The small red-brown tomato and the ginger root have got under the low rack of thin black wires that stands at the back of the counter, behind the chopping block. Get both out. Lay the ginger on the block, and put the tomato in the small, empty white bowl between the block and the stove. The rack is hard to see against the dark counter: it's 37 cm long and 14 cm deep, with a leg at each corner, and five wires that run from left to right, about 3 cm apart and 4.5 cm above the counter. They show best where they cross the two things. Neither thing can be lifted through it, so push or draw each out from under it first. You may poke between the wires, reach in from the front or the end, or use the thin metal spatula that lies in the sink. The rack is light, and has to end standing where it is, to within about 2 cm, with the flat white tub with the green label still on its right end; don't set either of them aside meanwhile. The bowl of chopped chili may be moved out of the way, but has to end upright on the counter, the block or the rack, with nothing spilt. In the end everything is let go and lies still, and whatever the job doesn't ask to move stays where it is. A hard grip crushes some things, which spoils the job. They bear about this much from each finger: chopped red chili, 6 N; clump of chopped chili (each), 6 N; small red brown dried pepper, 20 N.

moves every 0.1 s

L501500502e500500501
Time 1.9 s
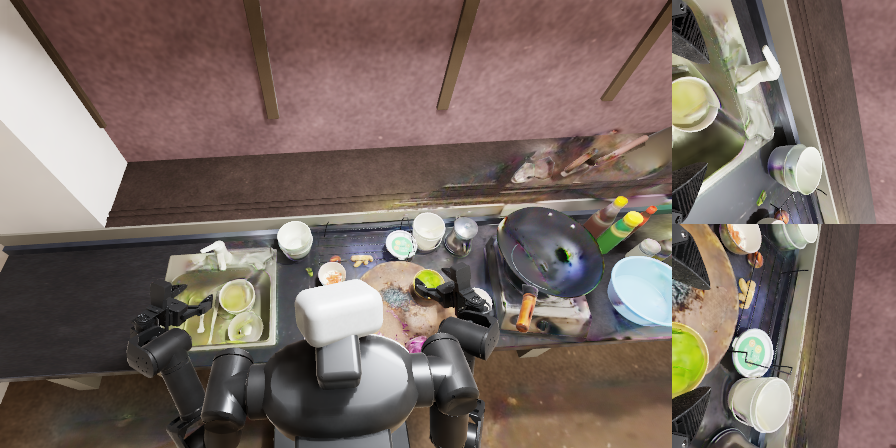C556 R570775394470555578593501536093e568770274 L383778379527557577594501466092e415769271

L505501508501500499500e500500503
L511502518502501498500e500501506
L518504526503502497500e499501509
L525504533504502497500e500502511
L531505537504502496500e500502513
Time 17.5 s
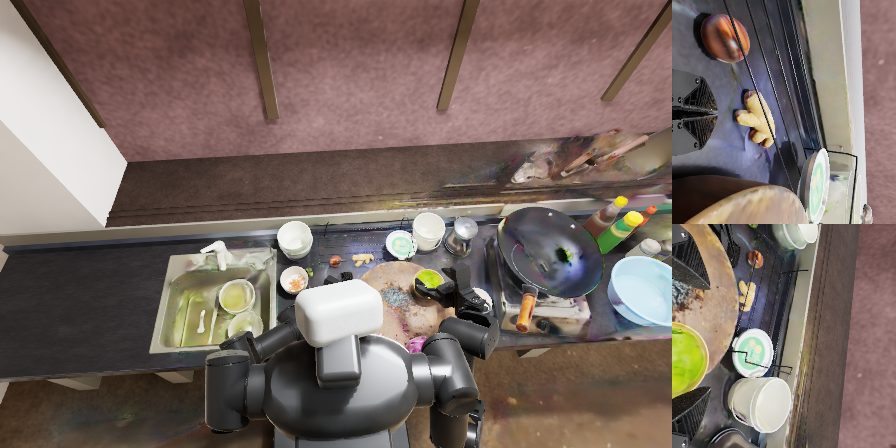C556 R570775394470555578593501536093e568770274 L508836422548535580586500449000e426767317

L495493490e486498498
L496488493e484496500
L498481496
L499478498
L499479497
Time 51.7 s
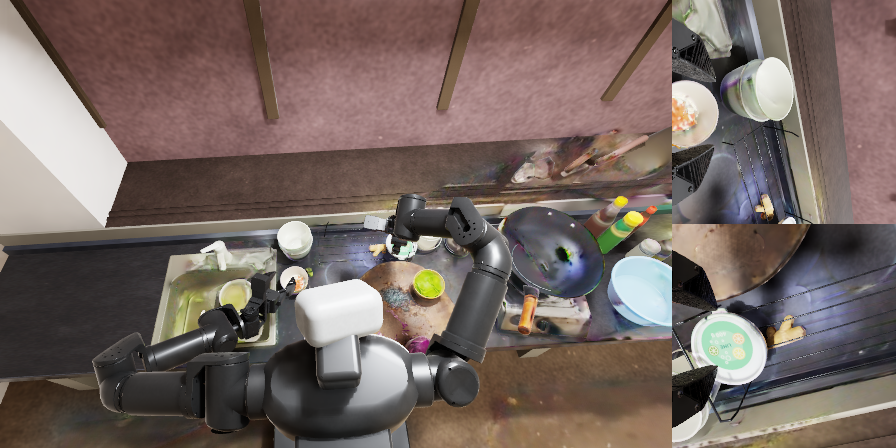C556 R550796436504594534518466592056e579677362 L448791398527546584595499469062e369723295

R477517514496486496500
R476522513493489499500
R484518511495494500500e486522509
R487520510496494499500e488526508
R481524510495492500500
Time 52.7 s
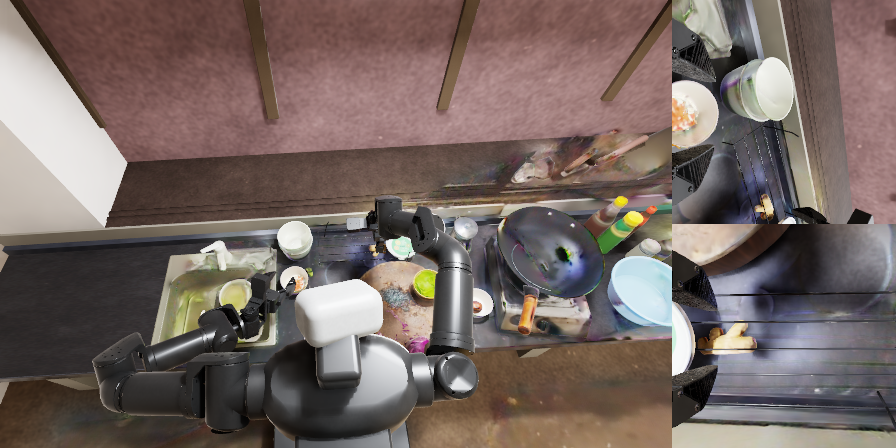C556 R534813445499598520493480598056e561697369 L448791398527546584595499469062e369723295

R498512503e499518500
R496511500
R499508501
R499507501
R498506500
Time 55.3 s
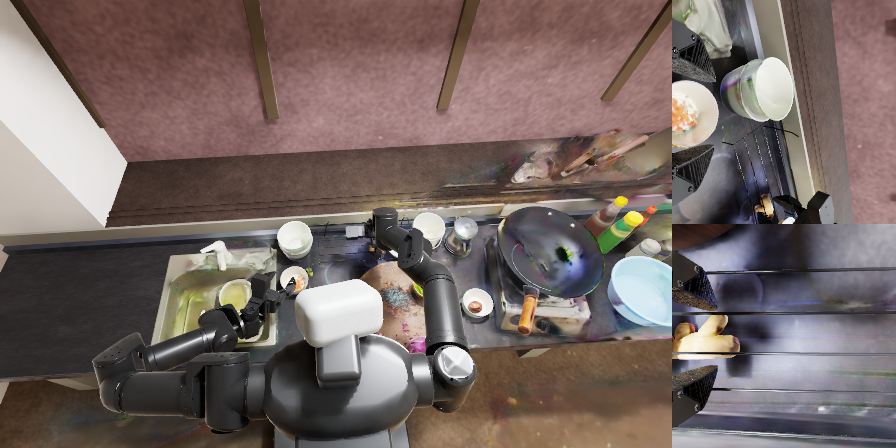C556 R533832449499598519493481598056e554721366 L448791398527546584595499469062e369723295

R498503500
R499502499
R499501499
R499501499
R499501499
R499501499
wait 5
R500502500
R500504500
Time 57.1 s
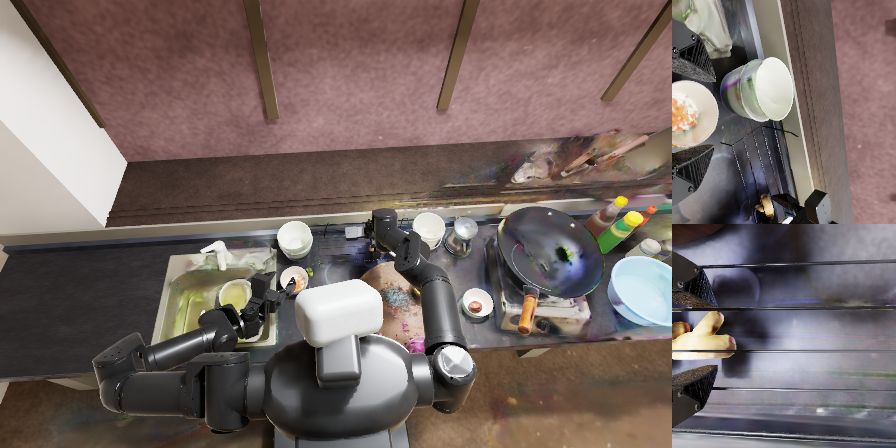C556 R533833449499598519492481598054e552724365 L448791398528546584595499469062e369723295

R500502499500500500495
R501501500500500500490
R500499501500500500491
R500500500500500500492
R500500500500500500495
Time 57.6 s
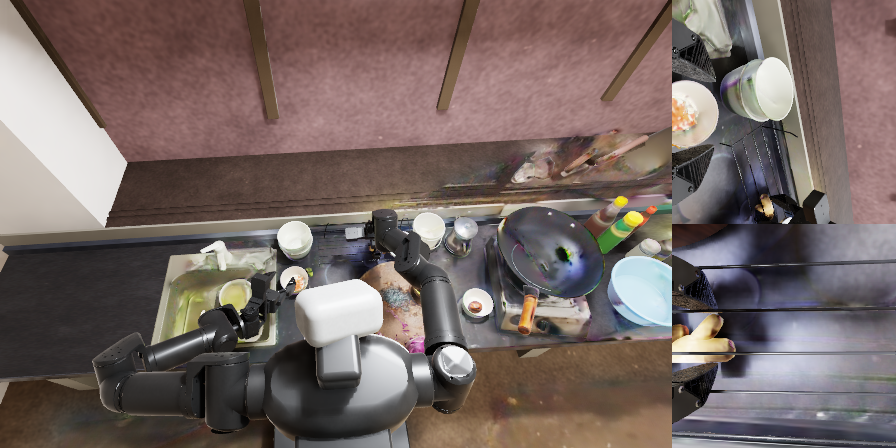C556 R533834448499598519492481598050e552724365 L448791398528546584595499469062e369723295

R500500500500500500495
R500500500500500500505
R500497499
R500494499
R497495500
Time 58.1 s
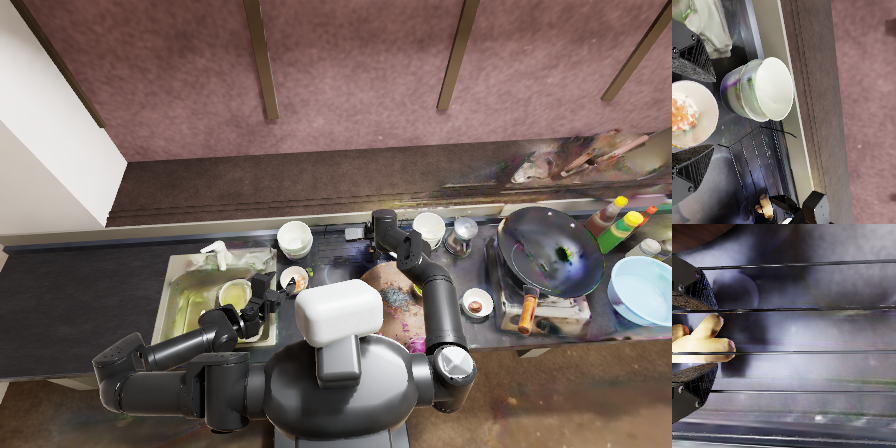C556 R533834447499598518492482598050e553722366 L448791398528546584595499469062e369723295

R495496502
R494497501
R494497502
R493497502
R493498502
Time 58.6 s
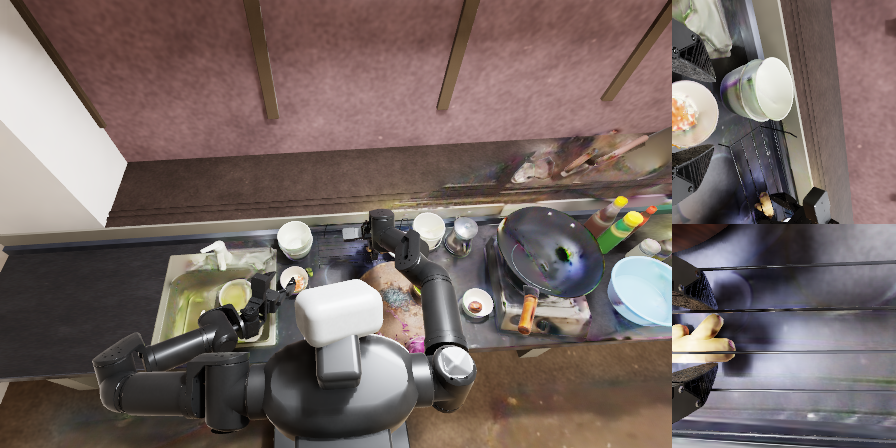C556 R530833447499598519492481598050e552722366 L448791398528546584595499469062e369723295

R495498501
R497499501
R499499501e502504499
R499498502e503503499
hold
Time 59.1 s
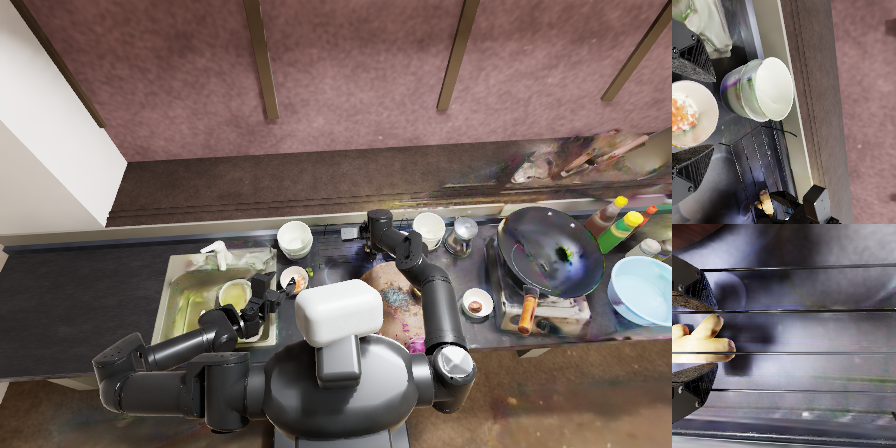C556 R529833447499598519492481598050e552723365 L448791398528546584595499469062e369723295

hold
R501499502
R500499502
hold
hold
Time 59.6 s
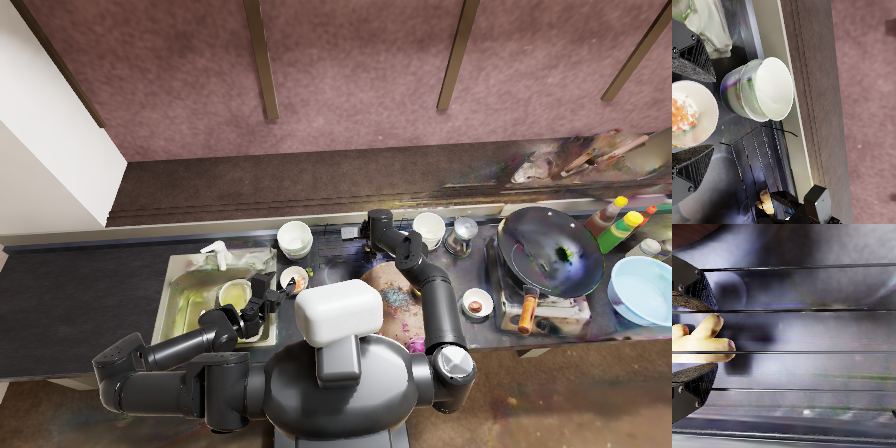C556 R529833448499598519492481598050e552723365 L448791398528546584595499469062e369723295

hold
hold
hold
R499497498
R497495496
R486495498
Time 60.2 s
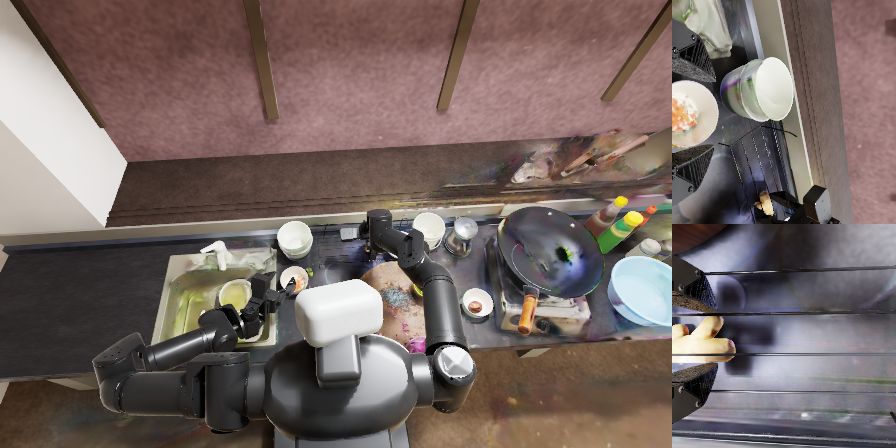C556 R528832447499598519492481598050e553722366 L448791398528546584595499469062e369723295

R477497499
R470498498501500501500
R472500497
R482501499500494500500
R491503499500488500500
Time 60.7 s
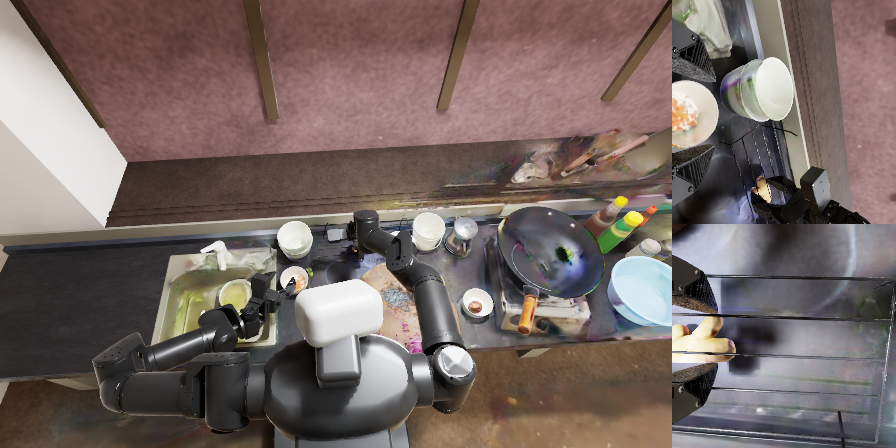C556 R515831446497598520486480597050e546723365 L448791398528546584595499469062e369723295

R500503501501487499500e508506499
R499502501500487499500
R496502499499493501514
R498502500
R499502500
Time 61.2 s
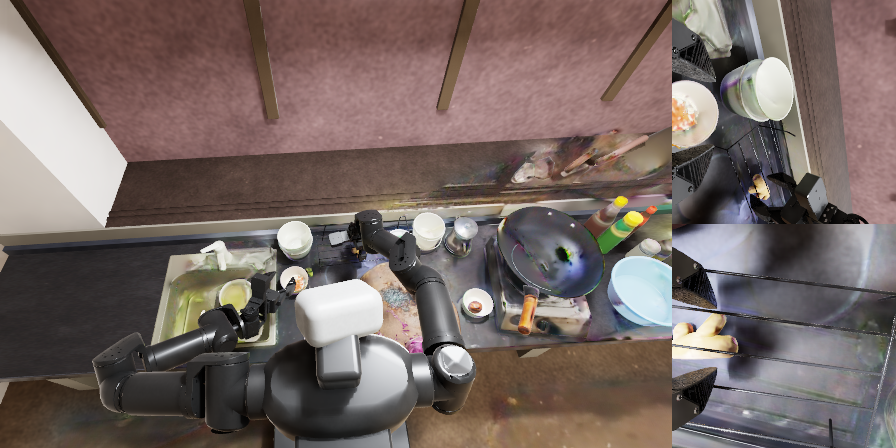C556 R515832447494598519473480594060e547725365 L448791398528546584595499469062e369723295

R500501500500500500495
R501502499500500500494
R500502499500500500495
hold
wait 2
R502495497
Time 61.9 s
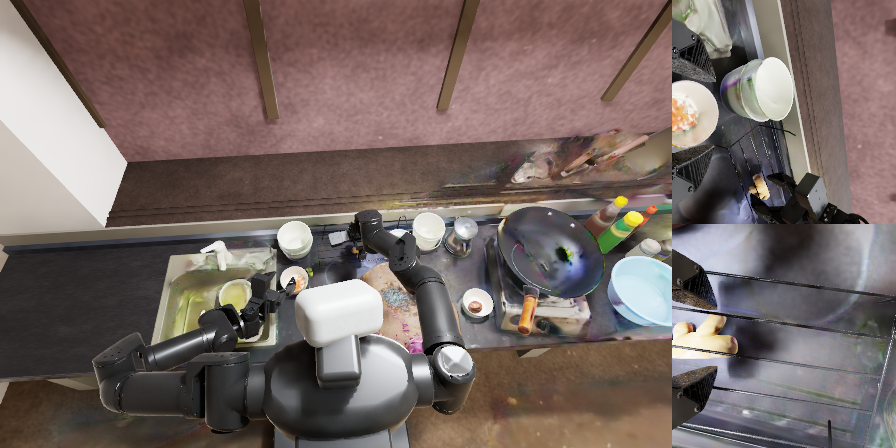C556 R515832446495598519473480594057e548724365 L448791398528546584595499469062e369723295

R503489495
R517491498500503500500
R529494503500507500500
R523498503500506500500
R519497503500505501500
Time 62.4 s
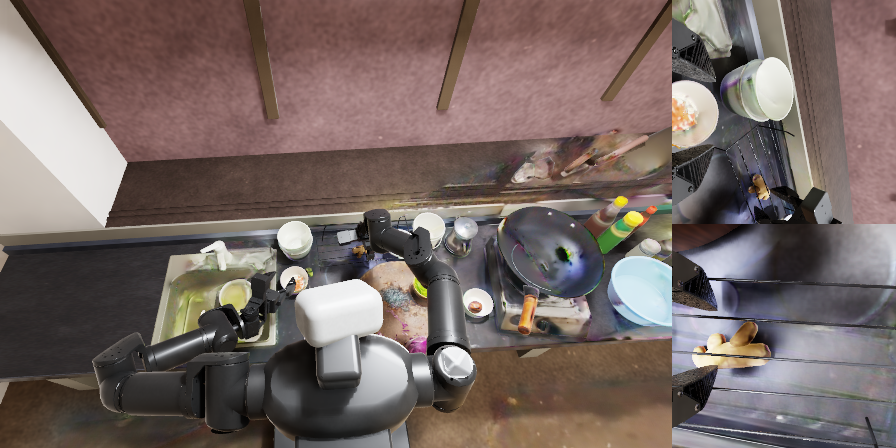C556 R524830445496598519479481596055e557720366 L448791398528546584595499469062e369723295

R519498502500506501500
R525497504500507500500e515503498
R511498502500503500500e509504498
R507500500499503501500
R509500500499503501500
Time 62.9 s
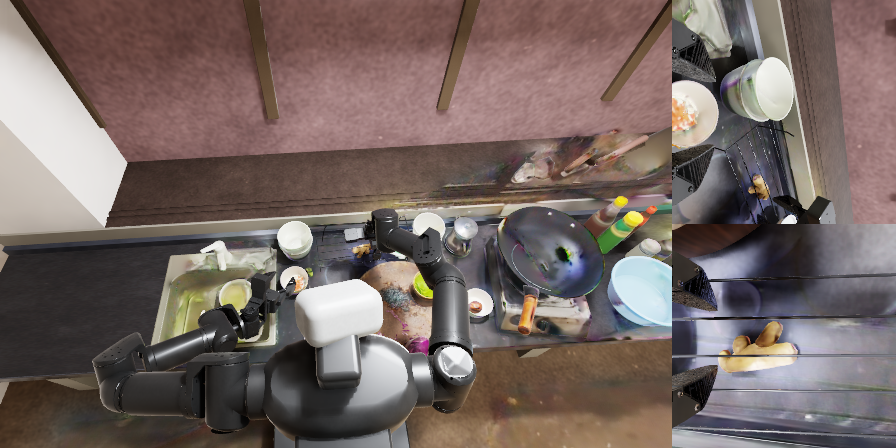C556 R532830446498598519486481597055e562721366 L448791398528546584595499469062e369723295

R513499502500504501500
R511500501500503500500
R506500500
R505500500500502500500
R506499500
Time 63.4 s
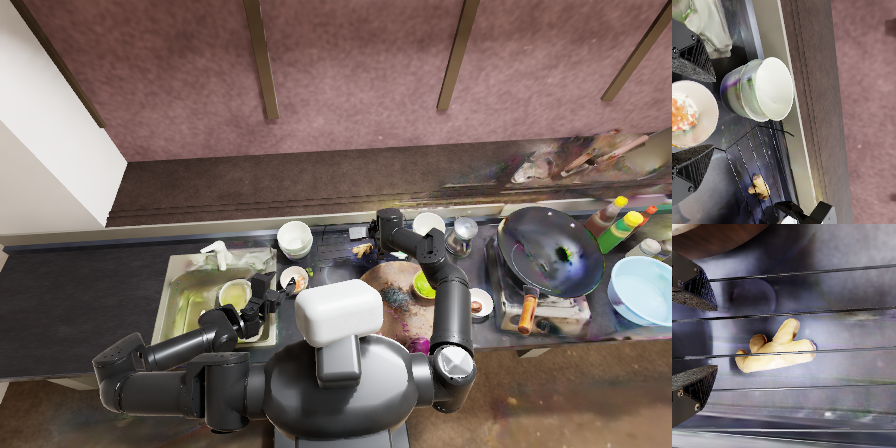C556 R537830447499598519490481598055e564720366 L448791398528546584595499469062e369723295

R506499500500502501500
R506499501
R505499501499502500500
R501499501
hold
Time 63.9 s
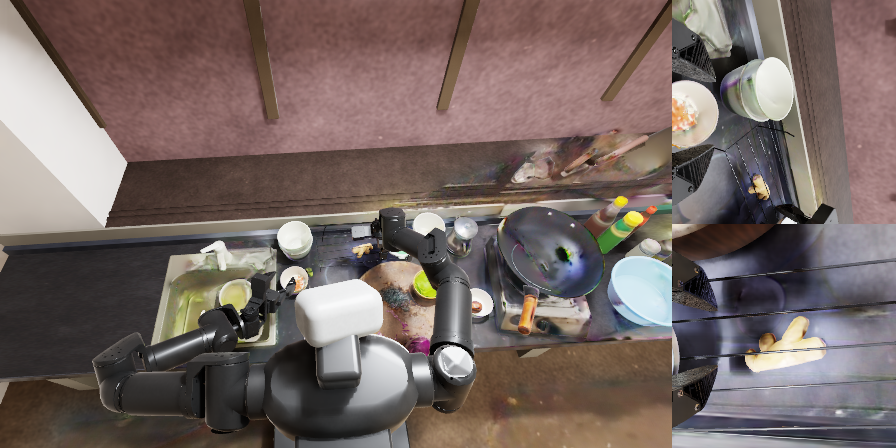C556 R539829447499598519493481598055e565720365 L448791398528546584595499469062e369723295

hold
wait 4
R497501500500497500500
R494502500499495500500
R495504501499495500495
R497505502499496499495
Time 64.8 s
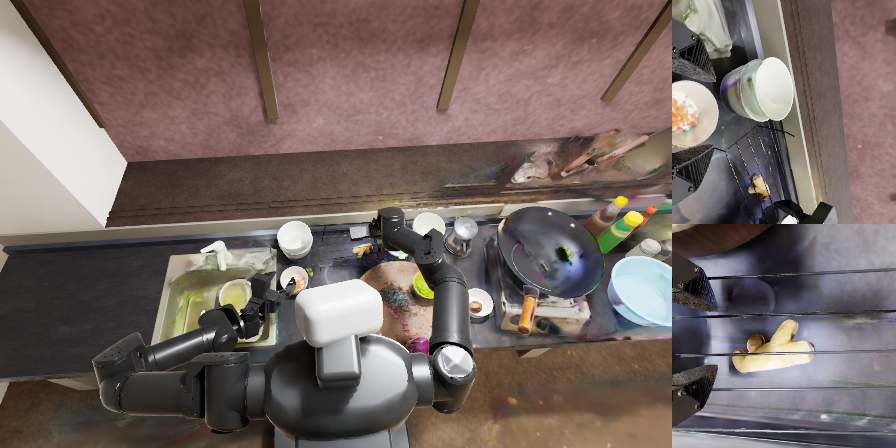C556 R536830447497598518487482598054e563721365 L448791398528546584595499469062e369723295

R499506502
R499507503
R498506502
R496505501
R491503500500500501500
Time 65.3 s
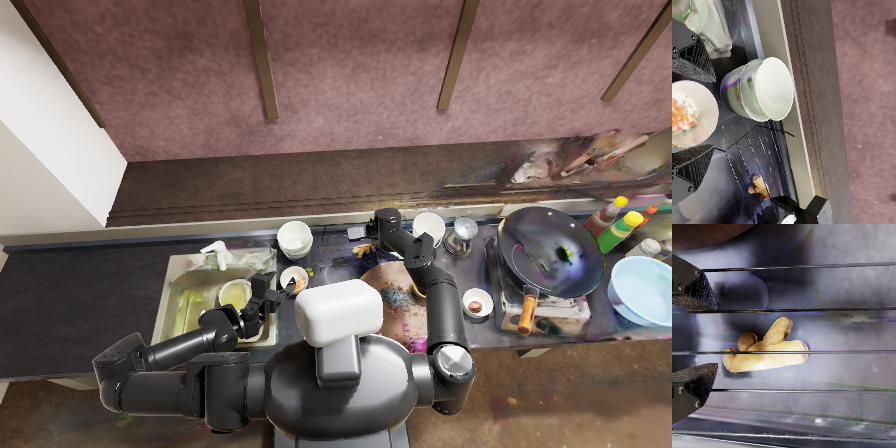C556 R534833448497599517486483598051e556725365 L448791398528546584595499469062e369723295

R489501499
R489500498
R488500498500499501500
R488500499
R488500499
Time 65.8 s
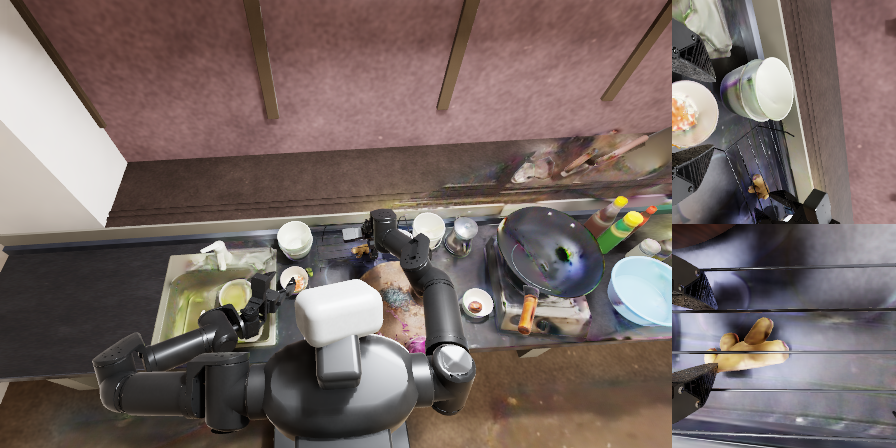C556 R529833447496599517485483597051e554726364 L448791398528546584595499469062e369723295

R488500498500500501500
R488501497e500504499
R489501497
R492502496
R494503496
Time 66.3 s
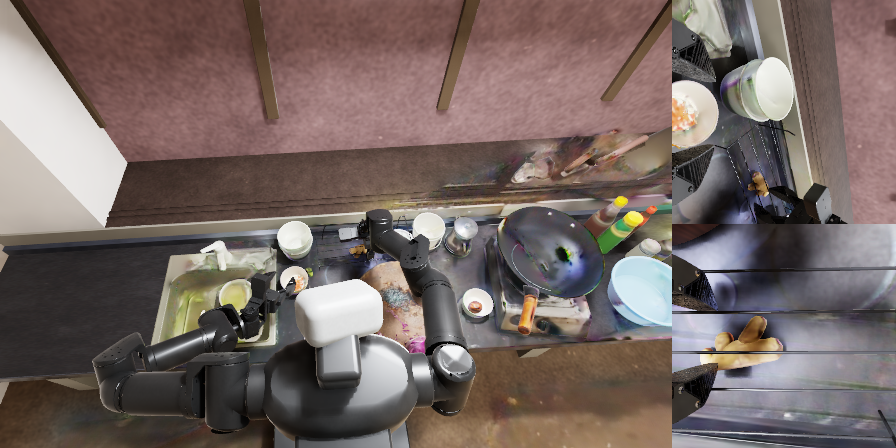C556 R525832447496598517486482597051e552727364 L448791398528546584595499469062e369723295

R493503496
R491503496499499501500
R491503495
R493503495
R494503495
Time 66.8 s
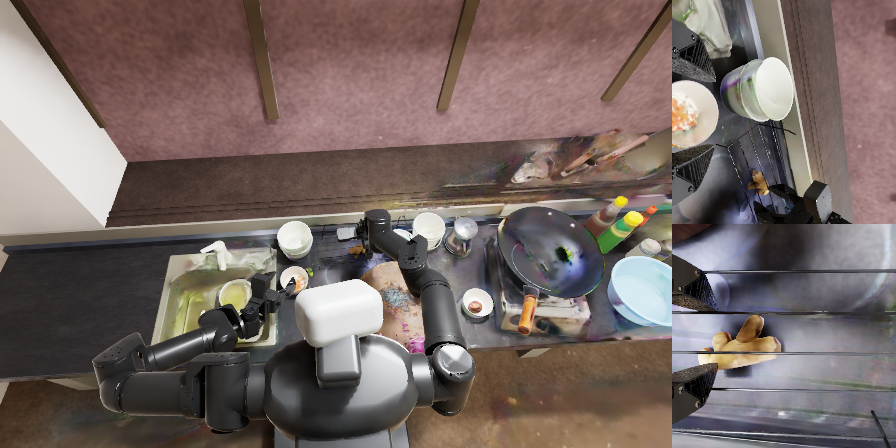C556 R523832447495598517486482597051e551727364 L448791398528546584595499469062e369723295

R495503495
R495503496
R496503496
R497503496
R498503496
